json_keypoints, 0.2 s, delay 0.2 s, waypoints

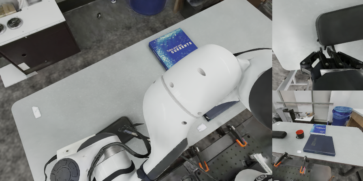R 363 463 28, -1 0 -100, -12 -99 0, 23. Camera 314 316 768, 33 -20 -92, -52 -85 0
{"arm": {"points": [364.4, 463.3, 148.0, 365.6, 484.5, 28.0, 360.4, 441.9, 28.1]}}

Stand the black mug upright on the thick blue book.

{"arm": {"points": [380.9, 396.4, 228.0, 389.4, 416.7, 107.6, 369.8, 372.2, 108.5]}}
